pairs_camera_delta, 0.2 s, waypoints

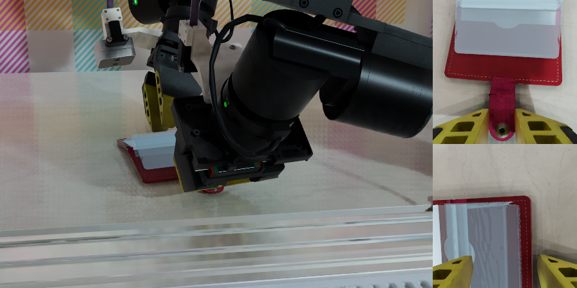R -59 -26 667, -21 96 -21, -30 14 94, 50. L -4 30 521, -29 49 82, 92 -11 39, 19. Camera 197, 0 -95 -30

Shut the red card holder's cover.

R: position x=-3 y=-7 z=-3 rotation rx=+10.3 ry=-0.5 rz=+3.3 grip=+1 | L: position x=+1 y=+0 z=+0 rotation rx=-0.4 ry=+0.5 rz=+0.1 grip=-19
